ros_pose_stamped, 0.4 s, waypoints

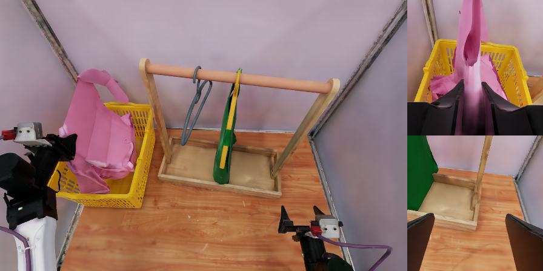R 243 -283 304, 100 0 -2, 0 -99 13, 89. L 409 432 419, 100 3 -1, 3 -100 8, 21. Camera 50 -1 949, 58 2 -82, 4 -100 0
right_pose: {position: {x: 0.2434, y: -0.2828, z: 0.3043}, orientation: {x: 0.714, y: 0.046, z: 0.697, w: 0.044}}
right_gripper: {position: 0.0892}
left_pose: {position: {x: 0.4087, y: 0.4324, z: 0.4187}, orientation: {x: 0.711, y: 0.038, z: 0.702, w: 0.019}}
left_gripper: {position: 0.0213}

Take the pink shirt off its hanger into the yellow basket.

right_pose: {position: {x: 0.2433, y: -0.2829, z: 0.3046}, orientation: {x: 0.714, y: 0.046, z: 0.698, w: 0.044}}
left_pose: {position: {x: 0.4045, y: 0.4482, z: 0.3070}, orientation: {x: 0.793, y: 0.092, z: 0.598, w: 0.071}}
left_gripper: {position: 0.0103}
